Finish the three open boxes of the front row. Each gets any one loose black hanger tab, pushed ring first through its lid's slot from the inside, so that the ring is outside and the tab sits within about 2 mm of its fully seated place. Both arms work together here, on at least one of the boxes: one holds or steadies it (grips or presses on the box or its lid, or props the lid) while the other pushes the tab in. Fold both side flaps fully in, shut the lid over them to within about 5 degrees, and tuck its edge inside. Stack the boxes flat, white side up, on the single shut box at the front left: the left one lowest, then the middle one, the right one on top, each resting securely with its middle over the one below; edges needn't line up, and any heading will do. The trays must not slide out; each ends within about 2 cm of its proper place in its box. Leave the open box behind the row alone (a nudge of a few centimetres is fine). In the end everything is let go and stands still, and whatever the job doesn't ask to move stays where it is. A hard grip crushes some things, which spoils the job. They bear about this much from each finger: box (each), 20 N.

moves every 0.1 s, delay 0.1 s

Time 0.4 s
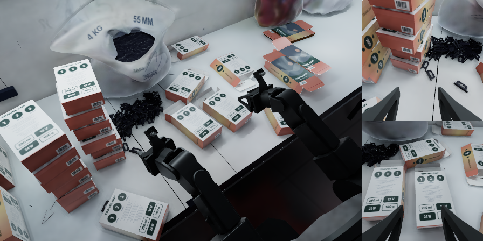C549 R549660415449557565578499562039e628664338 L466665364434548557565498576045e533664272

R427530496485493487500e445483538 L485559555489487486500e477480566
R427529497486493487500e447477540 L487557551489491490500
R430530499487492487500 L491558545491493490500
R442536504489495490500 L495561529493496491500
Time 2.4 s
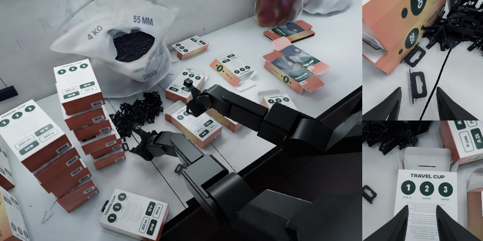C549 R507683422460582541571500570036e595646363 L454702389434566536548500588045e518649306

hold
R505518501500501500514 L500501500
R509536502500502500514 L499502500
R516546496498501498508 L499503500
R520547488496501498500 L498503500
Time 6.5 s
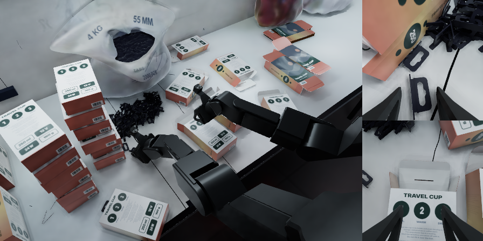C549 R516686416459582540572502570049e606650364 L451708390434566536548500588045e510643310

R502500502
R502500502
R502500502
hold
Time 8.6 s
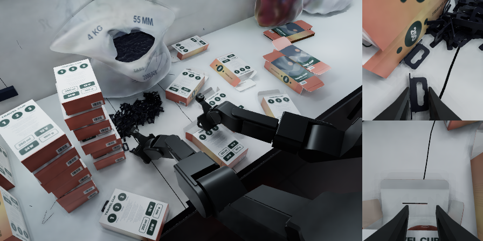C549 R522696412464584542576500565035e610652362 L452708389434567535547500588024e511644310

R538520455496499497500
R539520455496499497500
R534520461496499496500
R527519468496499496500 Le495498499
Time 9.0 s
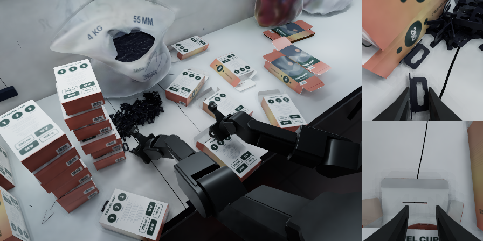C549 R532696400464583541576501565035e620658355 L452708389434567535547500588024e511644310

R517516479496500496500 L501498500e496499497
R512513486497500496500 L498495499498502502500
R506497491497499496500 L500491497
R503480494497499497500 L500486495
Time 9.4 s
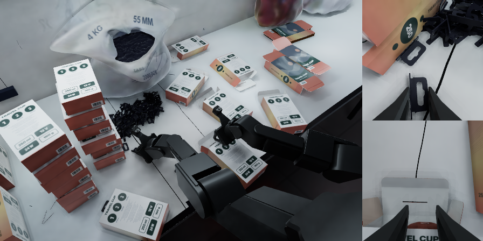C549 R535696396467586538576501565035e624660353 L454707389436568535548501588024e511645308

R509466488505499499500 L505486492
R515457480512499501500 L507487489503499502500
R526470458516496501500 L509492490503500502500
R538488444519495499500 L508497491
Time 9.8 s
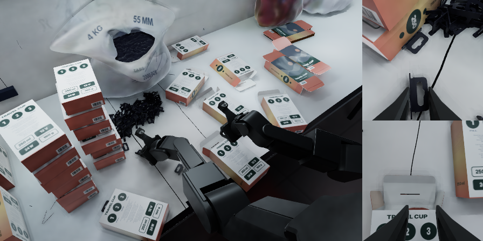C549 R542682391470579553576486563035e630661350 L460706384436568535548500588024e515651302

R540498440516495498500 L502499495
R536494446515496499500 L497499499
R526492459512497500500e531505462 L495499501e491496502
R520495468508497500500e525502467 L495501501e490495502
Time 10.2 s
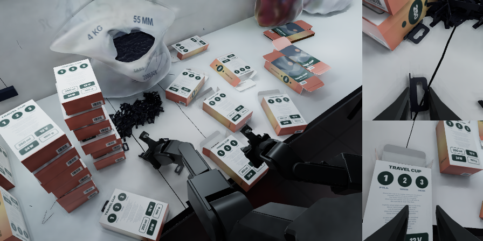C549 R556680372470565570573468561035e644664337 L462708383436567536548499588024e517653299

R512499482503499500500 L493498500
R504500491 L493499498
R501498499 L493499499
R500498500 L492499499
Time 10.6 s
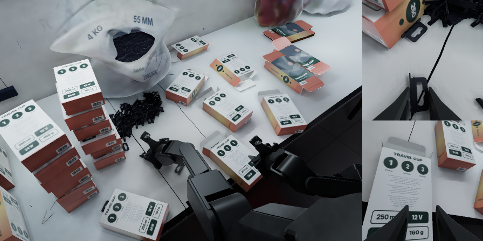C549 R560681367470563572571465561035e649664331 L462708383435567537549500587024e516653298

L493499498
L493499498
L493499498
L495499499
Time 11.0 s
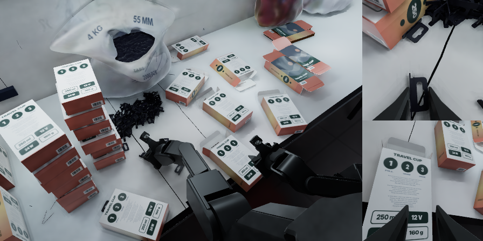C549 R560680367470563572572465561035e649664331 L461707383435567536548500588024e516653299

L497499499
hold
L500499502
hold
hold
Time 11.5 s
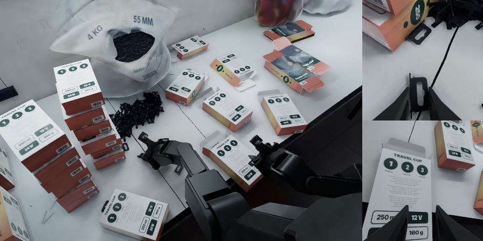C549 R559680367470563572572466561035e649664331 L460708383435567535548500588024e515652299

hold
hold
R504501494507493495540 L501499501500500500513
R508502488515485489540 L501499501500500500513
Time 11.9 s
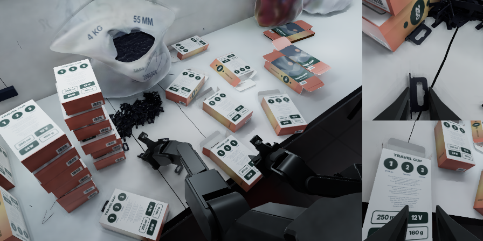C549 R559679367468560574569462561050e651664332 L460708383435567535548500588028e515652299

R514507484517481485530 L501499501500500500509
R516509483517482484511
R513506483517482485500
R512507482516482485500
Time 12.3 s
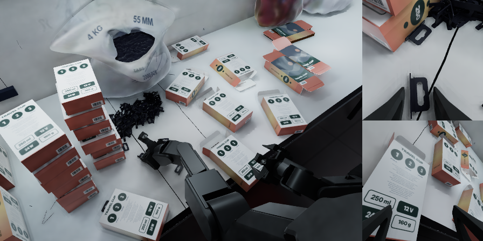C549 R563680361460547578541433562079e658660337 L460707383434567535548500588037e515652299

R513507483517482485500
R513507483516482485500
R513507483516482485500 L500494501
R512505485517482486500e517488512 L500489501e493499496
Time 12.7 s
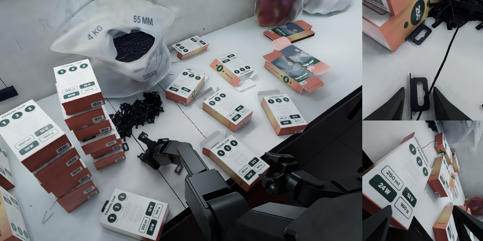C549 R567682354449537577509413549079e665656343 L460708382435568534547501588037e514652298

R512508485518483487500e515489510 L500483499502503501500e492503487
R513510486519484488500 L496477496503506504500
R512529486519487494500 L495483487504508505500
R510545493520492501500 L500497482504511505500
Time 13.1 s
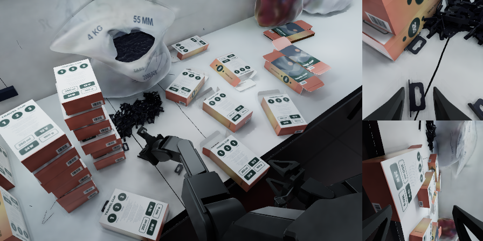C549 R569681349434520573494402521079e668654345 L460699383436564542554499584037e511653293

R507562499518498502500 L501503479504511505500
R500564500514500505500 L501502480504511505500
R488545510508500501500 L500499483504511505500
R481527525504501496500 L501499483504511505500
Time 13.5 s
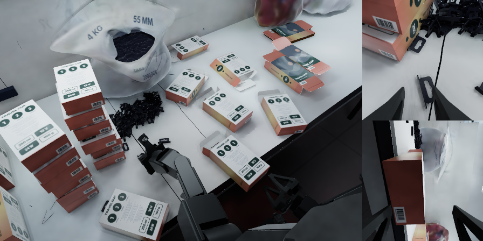C549 R569701348431502572500400502079e661658343 L460700378440557556568499574037e509656280

R479504531503502500500 L501501482503511505500
R479501525 L501503482503510504500
R484503513 L501502485502507503500
R488503510 L501501488501506502500
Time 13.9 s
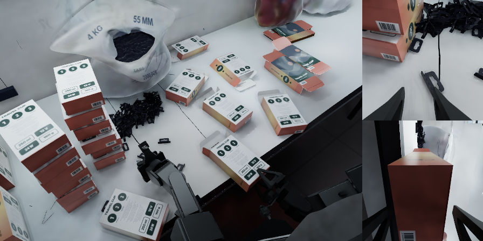C549 R562701357432499573501400500079e655659345 L459700373445551566577500564037e506656270

R494503508 L504500494501504501500
R496502505 L502501494
R498502503 L503502495
R498502503 L503502496
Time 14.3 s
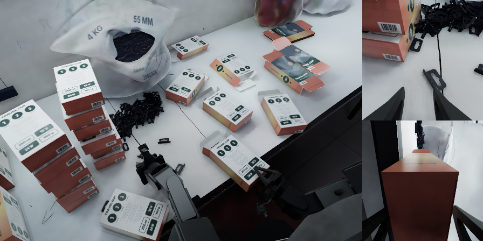C549 R561701359432499573501400499079e653659346 L460699372447550568579500561037e505656268

R498502502 L503502496
R498502502 L501502496
R498501502 L500501497
R498500502
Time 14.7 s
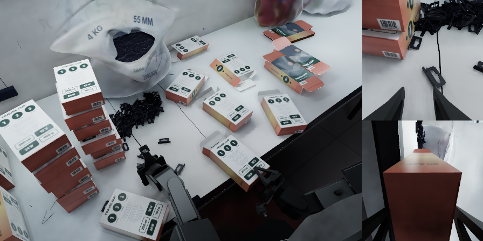C549 R561701359432499573501400500079e653659346 L460700371447550569579500561037e505656267

hold
hold
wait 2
L499510502
L499520504
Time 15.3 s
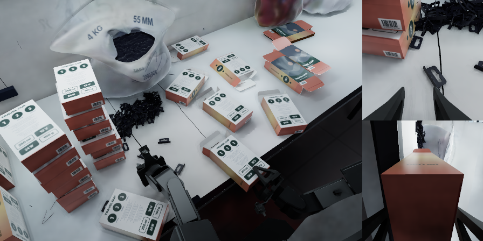C549 R561701359432499574501400499079e653660346 L460699372447548570580500560037e505656267

L499525503
L502520506498499498500
L506506518
L508501524
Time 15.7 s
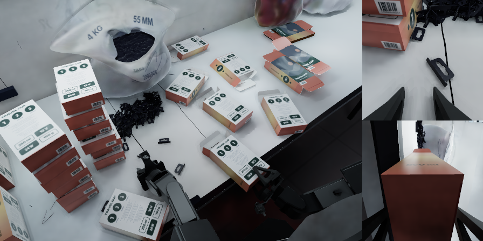C549 R561701359432499574501400499079e653660346 L460707371446550568579501561037e506656270

L509499527
L509501525
L505503524
L503503524
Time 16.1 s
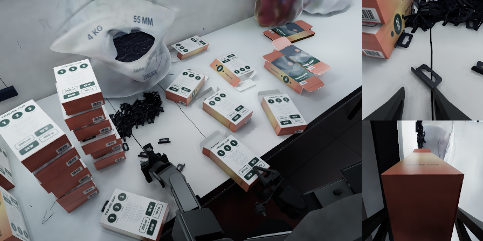C549 R561701359432499574501400499079e653660346 L463706379447549569579500561037e506655277

L499502524
L498501523
L495502521
L494503521
